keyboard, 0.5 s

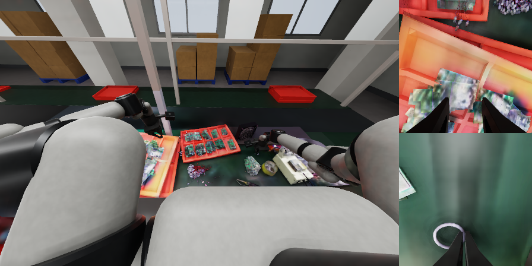R 413 657 460, 3 100 1, -2 -1 100, 2. L -198 419 394, 19 98 5, 27 0 -96, 29. Base. Camera 669, 1 72 70, 100 -1 0

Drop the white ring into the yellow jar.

R> a13 r23 s5 q1 j1 x2
